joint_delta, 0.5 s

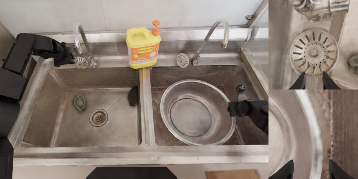R joints -61 71 92 -83 -84 -18 41, 426 -527 150, 33 -16 -93, -4 -99 15, 44. L joints 74 -29 -53 40 19 -70 -37, 646 278 283, 37 -22 -90, -92 -20 -33, 21. Camera 154 -41 836, 50 1 -87, -1 -100 -2

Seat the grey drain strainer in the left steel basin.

R500500500500500500500501 L583475213510650588583501
